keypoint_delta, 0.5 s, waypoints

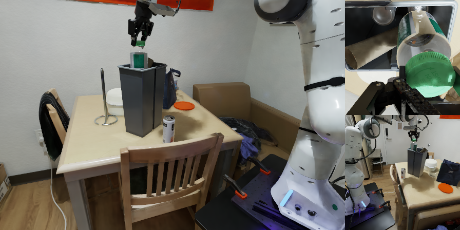R -150 69 890, -23 96 14, -50 0 -87, 60. Camera 525, 2 42 91, 100 -5 0

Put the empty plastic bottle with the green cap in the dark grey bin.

R511553493474498468514498536
